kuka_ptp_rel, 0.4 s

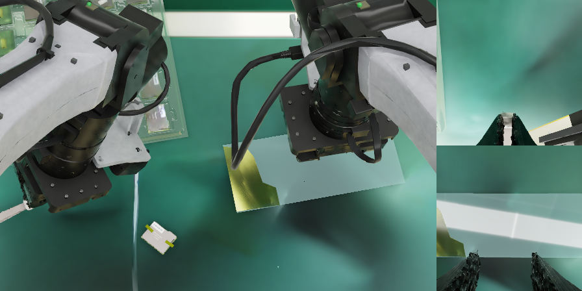R joints 17 95 65 -60 0 7, 271 -145 62, -1 0 -100, 16 -99 0, 41. L joints -29 107 69 -75 -13 30, 222 152 43, -22 39 -89, -88 -47 1, 9. Camera -7 3 854, 33 -4 -94, -2 -100 4

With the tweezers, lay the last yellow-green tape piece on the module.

R: GRIP(41.8)
L: PTP_REL {A1 0.10, A2 1.03, A3 -1.13, A4 2.07, A5 -0.08, A6 0.12}
L: GRIP(0.0)
